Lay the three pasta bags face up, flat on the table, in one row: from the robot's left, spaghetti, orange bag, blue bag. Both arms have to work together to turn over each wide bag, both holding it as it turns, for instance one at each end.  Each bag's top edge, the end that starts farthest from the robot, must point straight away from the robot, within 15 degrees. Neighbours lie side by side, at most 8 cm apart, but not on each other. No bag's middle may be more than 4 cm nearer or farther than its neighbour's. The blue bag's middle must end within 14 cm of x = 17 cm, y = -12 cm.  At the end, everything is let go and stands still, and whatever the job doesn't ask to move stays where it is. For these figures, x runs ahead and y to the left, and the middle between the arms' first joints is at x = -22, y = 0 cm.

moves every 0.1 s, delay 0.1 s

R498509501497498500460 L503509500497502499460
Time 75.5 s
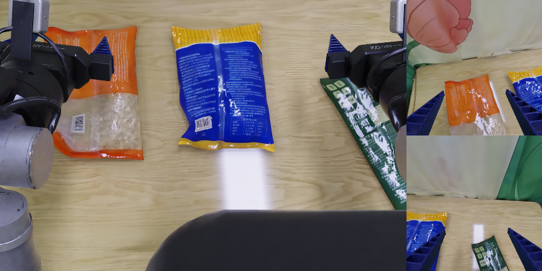C579 R563664324491560579599501511104e569656220 L449665324510561578599500487103e438657219

R497518502493496501460 L506518500493503499460
R490534503486493502460e525493520 L516534500486507498460e478493517
R482545504481490502460e530489528 L529544500481511495460e474490526
R472552503478487502460 L538549499478512495460
R464551502478486504462 L546548500478513494464
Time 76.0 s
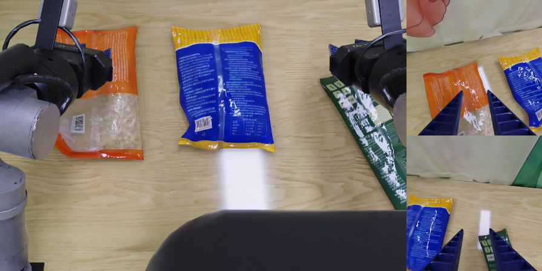C579 R556679326479575562597508523036e576654228 L458680323522576561597491476034e432655227

R460545501479486506478e503484541 L551542501479514493480e501487542
R459539501480487506493e502481543 L549538500480513492494e502484543
R471527502486490503500 L534526501486509495500
R478517501491493503500 L524518500491506497500
R489508500496497502500 L513508501496503498500
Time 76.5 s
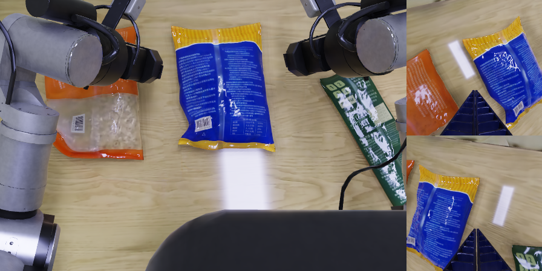C579 R538698327461587529588527538004e576647246 L479698323540587528588471463003e435649244

R496502500e503497504 L504503500e496496505
Re504498502 L501500500e494497502
hold
hold
hold
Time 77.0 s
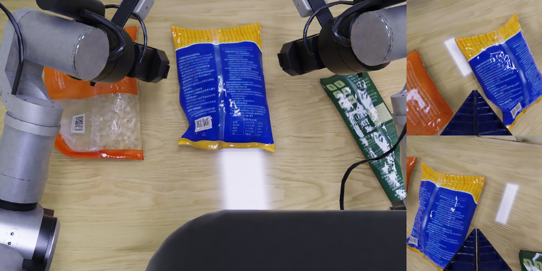C579 R536700326459587527588529539004e576646248 L481700323542587525587469462003e435648246

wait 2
R500506499 L500502496
R501511497 L500504492
R502523492498500500500 L499514490499500500500
R502530489 L499522491e493502492
R502527490e506503493 L499523492e493501495
R501520492e508500496 L498519495
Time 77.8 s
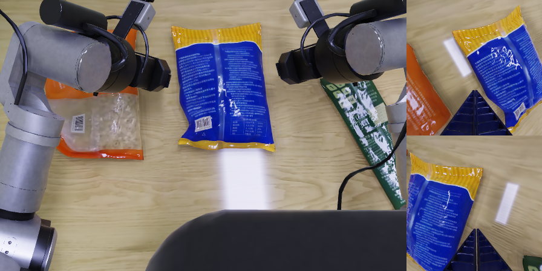C579 R536708325459587526587530539004e576647246 L482705320542587525587469462003e434649244

R502510496 L499510498
R501504497 L500504498
hold
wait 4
R500503499 L500503500
R500505499 L500505500
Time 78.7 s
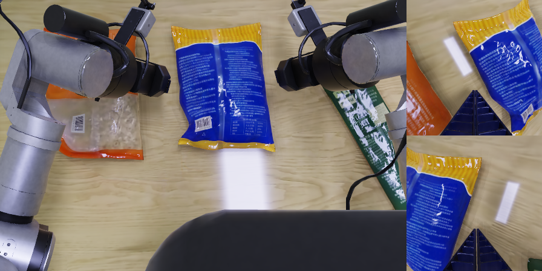C579 R536712323459587526587530538004e578647245 L481708319542587525587469462003e433649243

R500507499 L500506500
R500506499 L500505499
R499506499 L499506499e494497502
R499506499 L499506500e493497502
R499506499e505497502 L498506500
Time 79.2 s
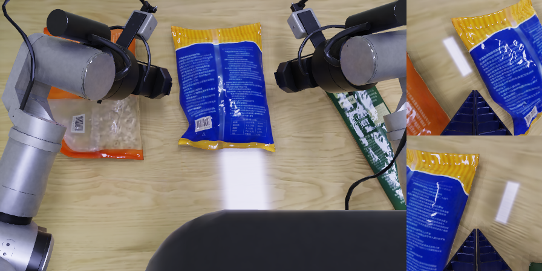C579 R537714323459587526587530538004e578647245 L482711319542587525587469462003e432649243

R500506499e506497503 L500504501
R501506500 L499505501
R500500500 L500500500
R500500500500500500500 L500500500
R500499500
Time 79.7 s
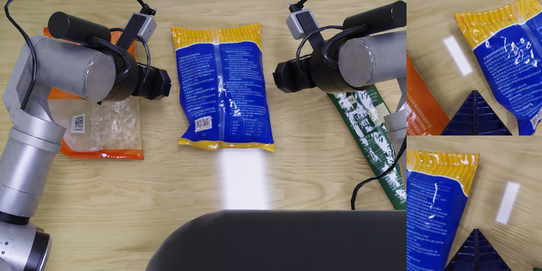C579 R536715324458587526587530538003e579647245 L481713319542587525587469462003e432649243

hold
hold
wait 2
R497498499 L504499500
R493495497 L507499500
R488494496499499499500 L511498501
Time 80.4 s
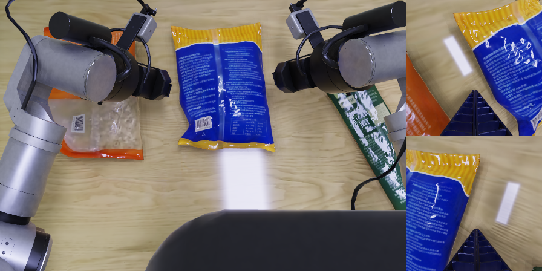C579 R536714324459587527587530538003e579647245 L482713319542588524587469462003e432649243

R485495495 L513498501
R484496498 L514498501
R485498499 L514499501e501497507
R489499496 L511499501e498496506
R490498492e505500497 L510499499
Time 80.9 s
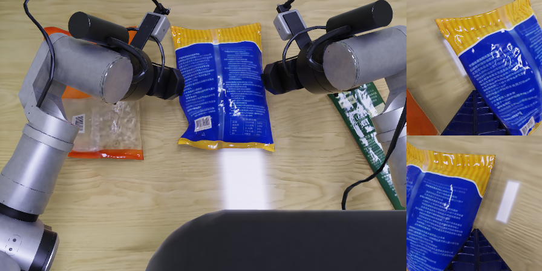C579 R531713322460588526588529538003e577648245 L487713319541588525588469463002e434649244

R494499478498499502500e512503487 L511498495499501499500
R498499466497498503500 L514498491
R500499457497498503500 L518498487499501497500
R500498454497498503500 L520498484498501497500
R498498452497498503500 L521498483498501498500e499501497
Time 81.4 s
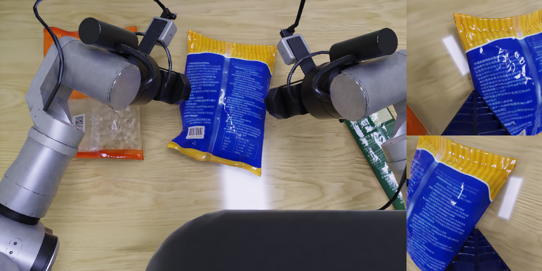C579 R532713308459588522587532538002e583650235 L490713316541588524587469463001e434650243

R497498452497498503500 L523498483498502498500e498501497
R495497453496498503500 L523498481498502498505
R494497454496498503500 L524498479498501497500
R494497456496498504500 L526499477498502497500
R493497456496499504500 L526500475497502498500
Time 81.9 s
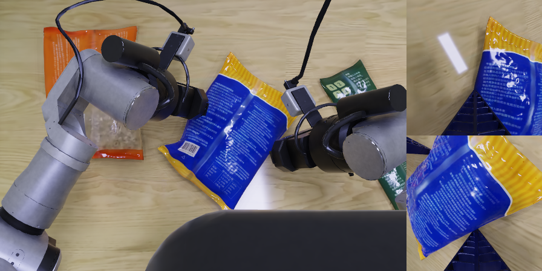C579 R532713283455588514585537537002e588651218 L499712309544587521586466463001e435651241

R493497458497499507500 L526501472496502499500e502502497
R492497458497498510500 L525502471496502499500e500501497
R493498461497499511500 L525502469496502499500
R492498463497499512500e501493464 L524502468496501499500
R493498464496499511500e499493469 L524503466495502499500
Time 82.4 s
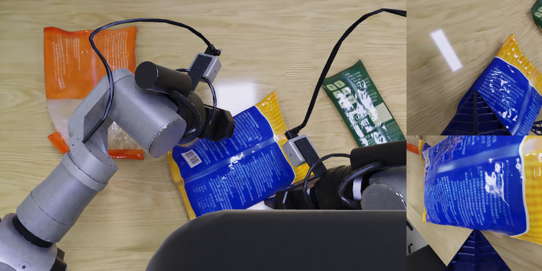C579 R528713261442581507577552537002e591649200 L511712297546587518585463463002e437652239

R493498466496500509500 L523503465495502499500e502502496
R494499475497500506500 L518504470494502500500e498499501
R496499483498500504500 L512504476495503500500
R498499491 L504504488496502500500
R501500492 L500503494497501501500
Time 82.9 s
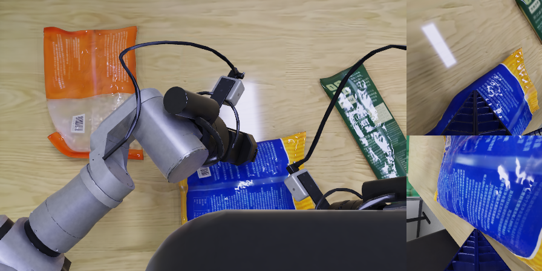C579 R524712247432573501569564535002e590645189 L520711286548587512583459463002e438653238

R502493491 L496497503
R503487487 L494491509e492491518
R503474489 L495475513e490488522
R502463491 L496463512
R501468495 L500465509
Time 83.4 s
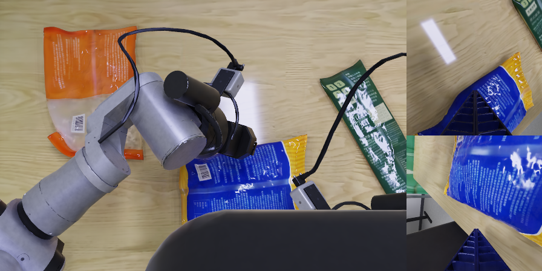C579 R525704241432573501569564534002e592642183 L518705288547588509584459464002e437650243

R501477497 L499475507
R501488498 L498488503
R500496500 L499495503
L499499501
hold
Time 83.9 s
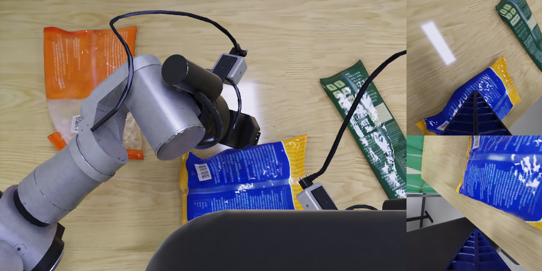C579 R526696240432573502569564535002e594640182 L518697290547588509583459464002e437648247

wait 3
R501498503495505500540 L497497499497494498500
R503496505489510501540 L495494497494488496500
R508493510480519502540 L491492492486476493540
R511491514472527502529 L488489488480466489540
R513489517468530502517 L486487485476461487540
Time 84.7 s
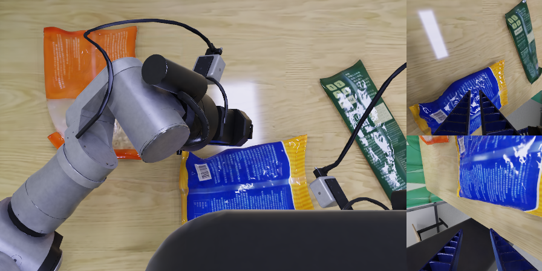C579 R528694242430571499571570503052e594641185 L515694289551585510586449494026e435651241

R514488518466531502506 L485487484473459487528e489509465
R515490519466531501500 L484489485472459486515e488506466
R514492518465531501500e513497515 L482492485472460487505
R515495518464530501500e517494516 L482496484470461487500
R517499519464530500500 L483497483469461486500
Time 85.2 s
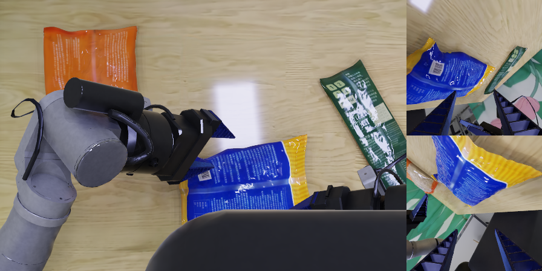C579 R534688250425566496546548425063e596643192 L507689281562578510546454576063e431655223

R516500520463529500500 L481499483468462486500e493499460
R516501519463529501500 L481499482467463486500e489496463
R517501520463528500500e515493515 L479502483466465487500
R517501518462528499500e518490515 L481501483465465486500
R516502518461527499500 L481501483463466487500e500494469
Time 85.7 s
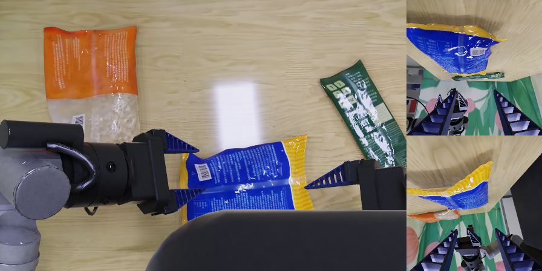C579 R543688259420560494495483402063e601642200 L497688272573568511477510597063e431655203

R515502518461526499500 L481501483462467487500e494491472
R514506517461525499500 L482506485462469487500
R513509515461525498500 L484510485462469486500
R511515512461524498500e507495515 L486516487461471486500e499493482
R509519511463523498500e506496516 L487520488461473487500e492493487
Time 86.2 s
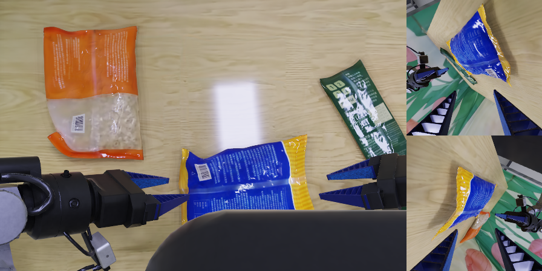C579 R550691267417554491456424452063e605640207 L489690265581557511443573539063e433653190

R507525507472517498500 L490527491471481491500
R505528506481511499500 L493530493481488494500
R502524503490505500500 L497525497490494496500e493498501
R500518501497501500500 L500519500497498498500e488497502
R500510500 L501510498
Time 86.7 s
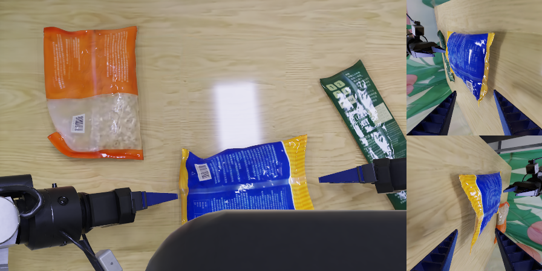C579 R553702270415551489449414493063e605641214 L485702262585552511449586494063e430651188

R499503501 L501503498
R499501501
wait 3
R497504499 L504505500
R495508498 L506508500
R490510497500501500500 L512510502
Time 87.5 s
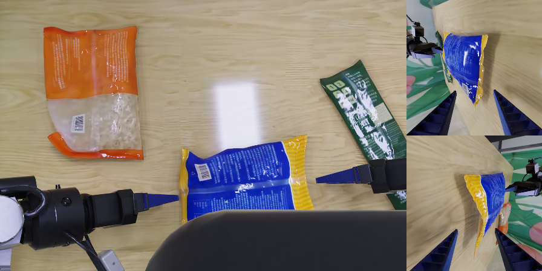C579 R552705270415551489449414493063e604642215 L485705262585552511449586493063e429651189

R486510497 L517511503e497501506
R481506495 L521506503e495501505
R479502495 L521503501
R486500496500500500460 L515500502500501500460
R493500497500500500460 L509498502500501500460
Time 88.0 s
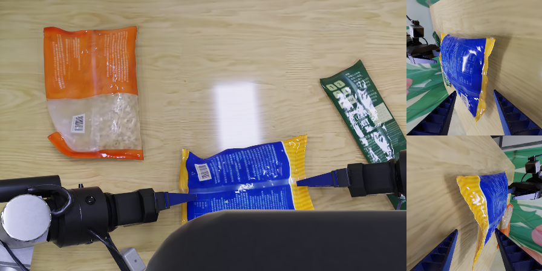C579 R544708269415551490449414494056e601644213 L494708262585552510449585493056e429651190

R499500499499500500460 L502498502500500500460e491498502
R500498499499500501468 L502496501501500499469e488497502
R501498500500500501472 L502496500501501499476
R501498500500500501474 L502496500500501499481
R501498500500500501474 L501497500500501499482
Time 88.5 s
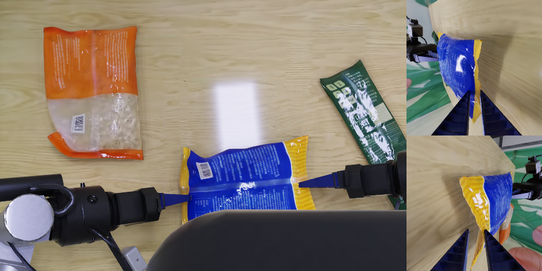C579 R544708268415552490449414495026e600644213 L493709263584553510448585493018e427651191

R502499501500500500475 L501498500500500499482
R501499501 L501498500500500500482
Le496499500
hold
hold
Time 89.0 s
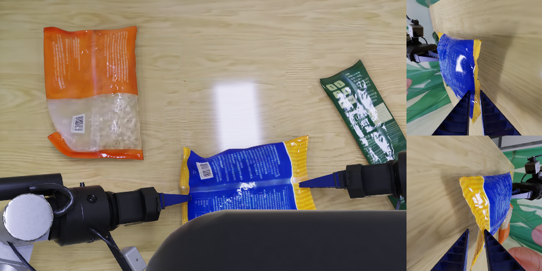C579 R544708268415551490449414495026e600644213 L493708263585552510448585493017e426650191

hold
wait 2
R501493500501499502490 L500492500501501498490
R500485500501499504490 L500485500502501496490
R500474500506496508490 L499475501509504494490
R500466499511492511490 L498468500515506494485
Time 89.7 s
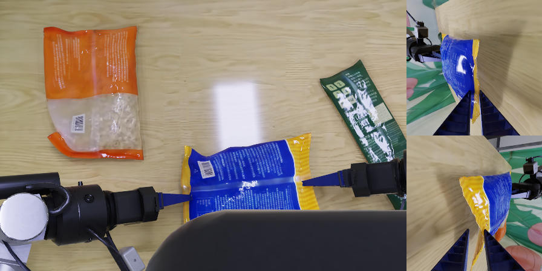C579 R545704269413548490452413491025e601644213 L494703263587548510452588497014e425650191

R500468499520489512477 L498469500522509495486
R499472500526487512478 L498472500528512497488
R499475500528487511479 L497477500530512499489
R499476501530488511480 L498479500532512499491
R499480501530489511481e505496506 L498482500532511500491
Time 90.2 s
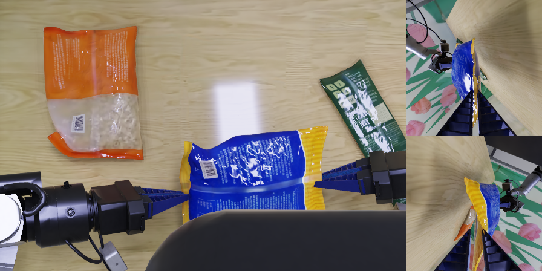C579 R545689268408537489475420446019e602643214 L494689262593536511463580547009e423649189

R499482501530489510482e507494507 L498485501531510501491
R499486499530489508483 L499487501531510501491
R499487499531489508483 L499488501532510501491
R499489500531489508490 L498491502532509502491
R498491501532490508490e504496508 L498493502532509503491
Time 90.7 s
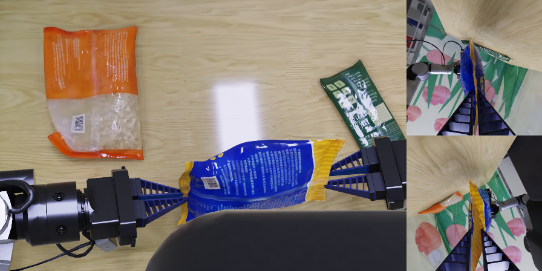C579 R546682268405530489499463407017e603642217 L493682262595529511478537590008e423649190

R498495500532490507490e506494507 L499497502532509504491
R499498498531490505490 L499499501532509504491
R499501498531489505490 L499502501532509505491
R499502498532489505490 L499504502532509506491
R498505500532490504490e504496506 L499507501531509506491
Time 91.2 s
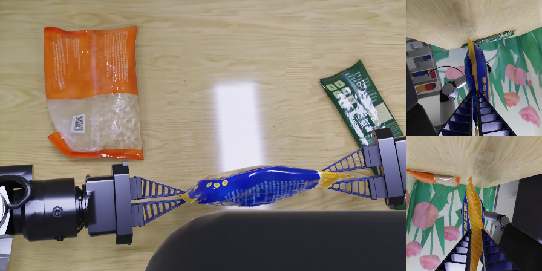C579 R546681269405529489518523404018e604641220 L493681262595528512495477597009e424650192

R498507500532490503490e506494505 L500509501531510507491
R499511498531488502490 L500512500531511508490
R499513498531488502490 L501514500531511508490
R498515499531488501490 L501517499530511508490
R498516500531488501490e502498502 L501519499529512509490
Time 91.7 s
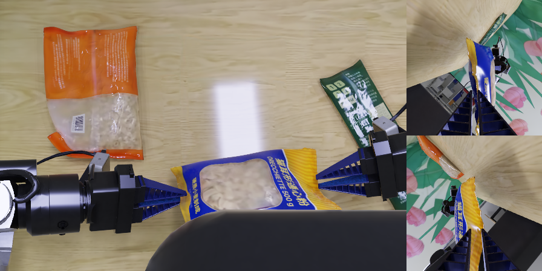C579 R546688269407534489534572440019e604641222 L493687263593533512518427566011e425651194

R497518501532488501490e503497503 L501522499529512510490e496500504
R497521499531487499490 L502523499529513510490
R497523498526487498490 L502526498524512510490
R496524498522489498490 L501527499520511510490
R495523499514493497490 L501527498512507508490
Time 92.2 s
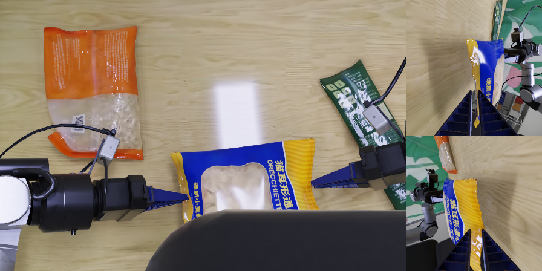C579 R547700269411545490546589495019e604641223 L492699263589544511542410516012e424651196

R495522499506496496490 L502525498505504507490
R495516499503498497490 L502519499501501505490
R495510500 L502513500500500503490
R495504499500499501535 L502507499500500501539
R495500499499499501536 L502502500500500500539
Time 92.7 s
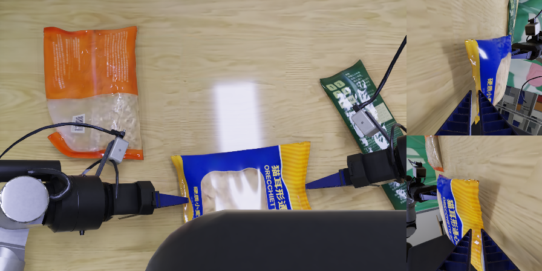C579 R547709269415552491552585506020e603642223 L492709262585552510551414506016e425652197

R503494501500500501528 L495496499500500499530e492497500
R513492501500500500509e510492501 L485494499500500500510e487494498
R519484501501500497500 L479486498499500504500
R520477500501499495500 L478477498499500506500
R506470492504499494460 L493472507503502510460
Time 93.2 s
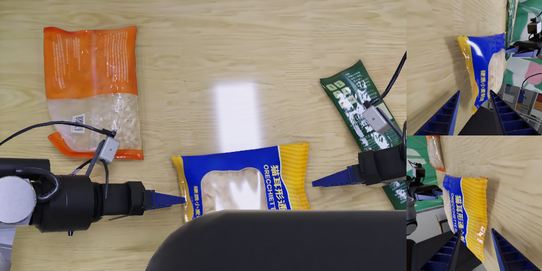C579 R552704270416554491554584506051e606639221 L487704262584553509553415507050e421650198

R492468483506498492460 L507472514504503513460
R477476470508496493468 L525474524507507513469
R470484465510496495487 L533483530509509513488
R466494458509495495500 L539490534509510512500
R465500458509495495500 L540497533508510512500
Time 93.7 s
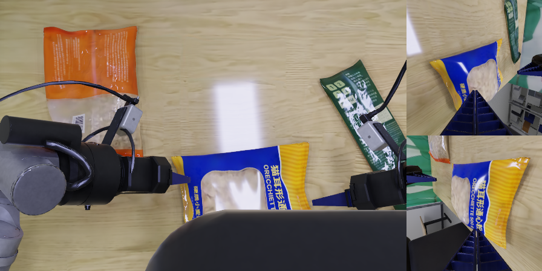C579 R544693259425566496564575518004e613632206 L496693272571570508571430493002e420651211

R464505458509495496500 L540503534507510513500
R464508459509496496500 L540506534506511513500
R471509466506496497500 L537510532505511513500
R477508473504497498500 L534514530504510512500
R487505486e489505486 L524512522503507509500
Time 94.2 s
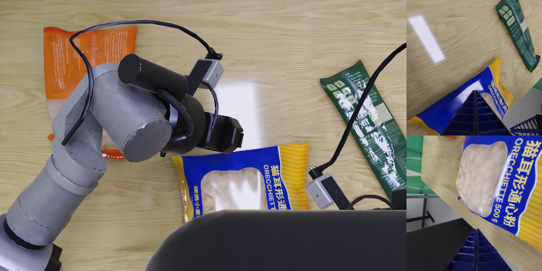C579 R528697242432573502569564534004e609632190 L516696289555584506581449471002e436652239

R493501492e493504492 L515509515502505506500e510487528
R499501498 L506506507501502503500e500491516
L499504504
L498503501
L498502502
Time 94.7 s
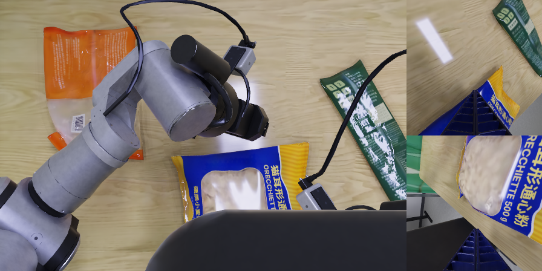C579 R526698240432573502569563535004e606633187 L522698293549587506582456464002e442648249

L498502502
L498502501
hold
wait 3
R499506500 L500506499
R499513500 L501512498
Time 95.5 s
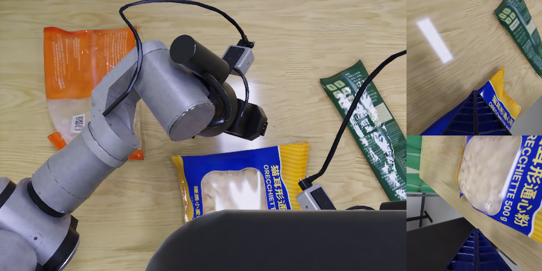C579 R526699240432573502569563535004e605633187 L522699294549587506583456465002e441648249

R499523501 L501524495
R499531502 L502532493e498501497
R498528503 L502529490498500501500e496500499
R498520505 L500522490
R497509511 L503509488
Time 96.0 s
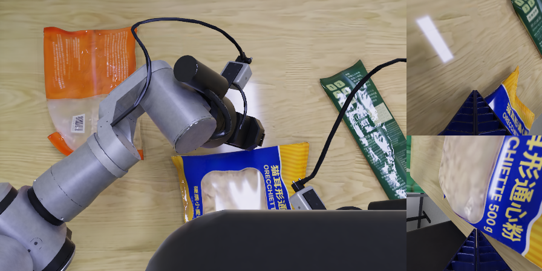C579 R526711240432573502569563535004e602637188 L522711291548587506583456466002e440649247

R497503516 L503503483
R497499518 L502499487
R497499518 L499500491501501500500e491498500
R497498527504501498500 L492501503503500500500e488495504
R498497535506501496500 L487500513505501501505
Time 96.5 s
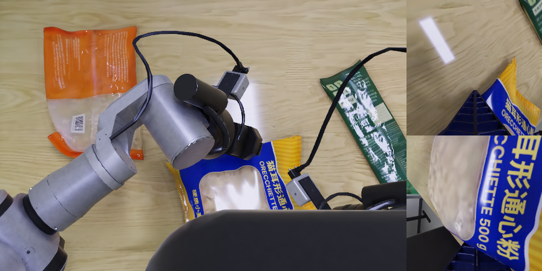C579 R526713246433574500570563534003e601641195 L521713289547588509584458466001e437649245

R499496546507501492500 L482499524506500502505
R500497552507502489500 L479498532506499501505
R502496557508502489500 L477499535504499501500
R504497556507502489500e484512540 L478500533503499501500
R506498557507502492500e485509538 L481499532503499501500
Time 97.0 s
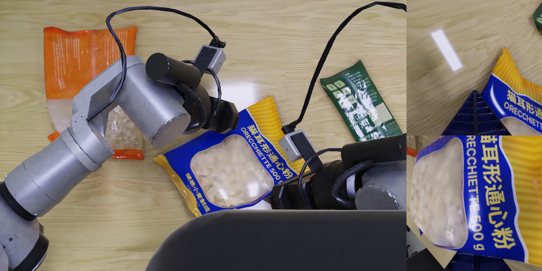C579 R528713268448585509581546537003e598646210 L510713304545587518586464463001e433646249

R506497558506502495500 L482500531502499501500
R511498560506502497500 L487500530502500501500
R510497560507502498500 L489500530
R512498560507502498500 L494499528501499501500
R511498560506501498500 L497498528502499501500
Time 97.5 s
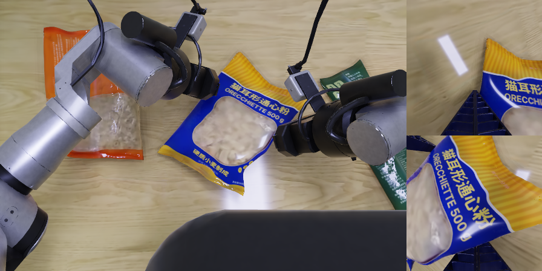C579 R534713296456588519586535538003e593647228 L502713320542588522587467462002e434641256

R512498559506502498500 L502498526
R512497559506502498500 L504498525501499500500
R512497556505502498500 L508498523502499500500
R511497554505502498500e482489534 L510498521
R507497542503502499500e483491527 L510498516502500501500
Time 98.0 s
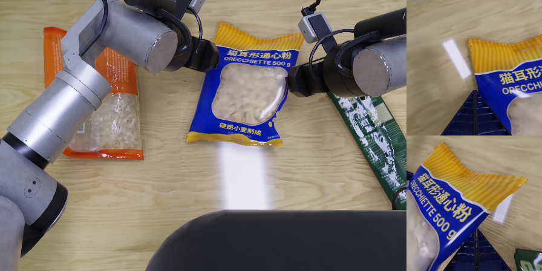C579 R543714324461588528588526539003e588643245 L502713333540588525588470463002e441637263

R504497532502502499500 L510498512503499501500
R504497519 L506498505
R504496509 L501498501
R508491503 L495492500
R513485503 L489487500
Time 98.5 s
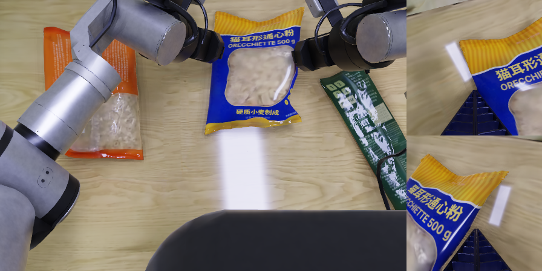C579 R547713334463588530589524538003e585639253 L503712337539588528589472463002e444635265

R512472502 L489473501
R510462501 L492462500
R506465503 L496464502
R503474503 L498473502
R501486501 L500486500
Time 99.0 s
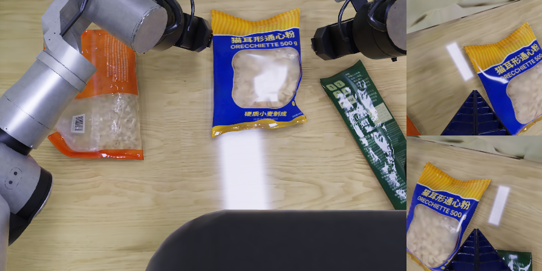C579 R552700334463588530589524538003e590636253 L498699337539588528589472463002e436633265

R500493502 L501494501
R500498501 L501498500
R500498501
R500498501
R500499502
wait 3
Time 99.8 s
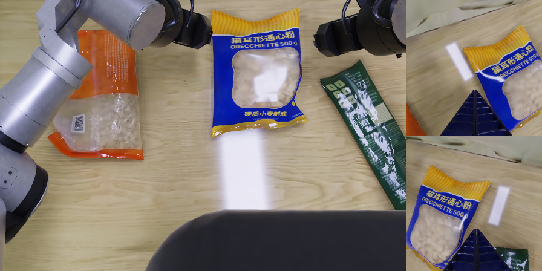C579 R552697335463588531589524538003e591636253 L498697337539587528588472462002e434632265

hold
R492494498501498501500 L491497498
R485490496501497502500 L482495496
R470485491502495503500 L463491493501500502500
R457481488503493503500 L451486489502500502500
R445486487504491503500 L440485487
R440491487504491504500 L438487485502500501500
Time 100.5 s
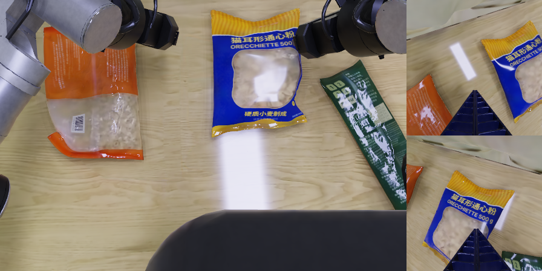C579 R538690332457585531585526547003e588637253 L481692334538588530589474462002e422631260

R436496487504491504500 L435492484502499502500
R437498488505491504500 L436497482502499502500e467497467
R437501488505491504500 L436500482e471497466
R438503488505492504500 L435501482501499502500
R438509489505492504500 L434504483502499502500
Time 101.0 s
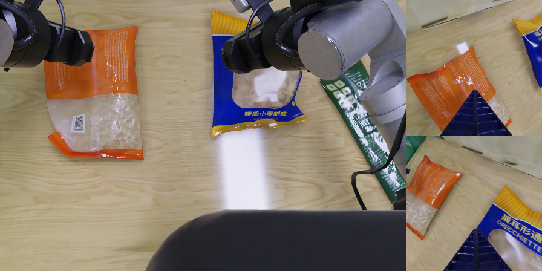C579 R505689327446579531574527561003e576642254 L448688327536587533590478462002e403628246

R439515489505492504500 L437507481502499502500
R444520490505492504500 L442518481
R448521491505493503500 L449525482501498502500
R463517493503495502500e486496506 L463525485
R475512494502496501500e494493509 L476520489
